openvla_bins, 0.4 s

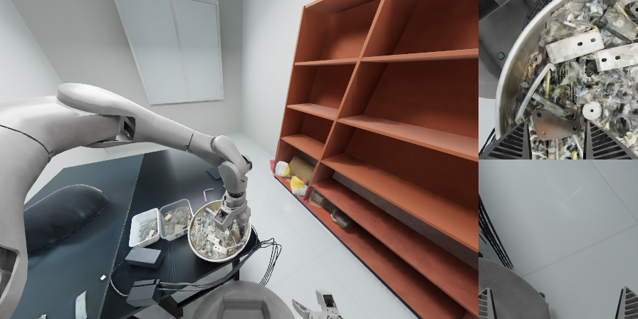R 305 633 591, 2 46 89, 100 -1 -2, 119. L -13 308 571, 0 84 54, -82 -31 48, 53. Base. Camera 675, 0 -84 -54

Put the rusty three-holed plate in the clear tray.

128 128 128 128 128 128 253 128 132 130 128 128 128 116 128 128 128
